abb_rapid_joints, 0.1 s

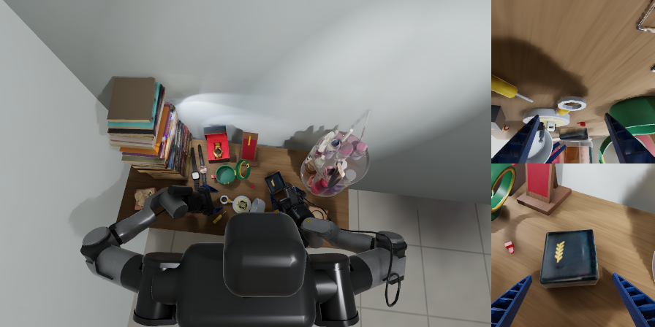R joints -21 -65 74 -115 39 40 7, 339 -169 47, 72 32 -61, 41 -91 0, 97. L joints -20 60 -49 -110 68 39 -56, 296 121 44, 17 -54 -83, 95 31 -1, 75. Camera 70 10 1239, 32 -1 -95, 1 -100 1
T_ROB_R: MoveAbsJ [-20.7,-64.9,73.8,-115.1,38.5,39.8,6.7], vmax, fine, tool0;
T_ROB_R: g_MoveTo 97.0;
T_ROB_L: MoveAbsJ [-20.1,59.8,-48.9,-110.1,67.5,39.4,-55.7], vmax, fine, tool0;
T_ROB_L: g_MoveTo 74.7;

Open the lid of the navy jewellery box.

T_ROB_R: MoveAbsJ [-21.7,-63.2,74.1,-113.3,38.0,39.7,5.8], vmax, fine, tool0;
T_ROB_R: g_MoveTo 97.9;
